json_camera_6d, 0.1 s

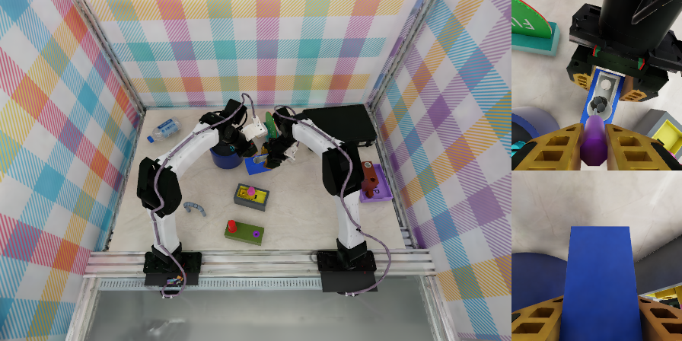R 37 -40 1028, -53 51 68, 18 85 -50, 40. L -12 -80 952, 50 25 83, 44 75 -49, 15. Camera 967, -1 -50 -87
{"right": {"position": [0.037, -0.040, 1.028], "rotation": [0.832, 0.139, 0.537, 0.178, 0.850, -0.496], "gripper": 0.040}, "left": {"position": [-0.012, -0.080, 0.952], "rotation": [0.746, -0.612, -0.264, 0.441, 0.750, -0.493], "gripper": 0.015}}

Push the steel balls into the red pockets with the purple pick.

{"right": {"position": [0.037, -0.040, 1.027], "rotation": [0.831, 0.140, 0.538, 0.178, 0.850, -0.496], "gripper": 0.000}, "left": {"position": [-0.011, -0.072, 0.966], "rotation": [0.747, -0.603, -0.280, 0.425, 0.757, -0.496], "gripper": 0.000}}
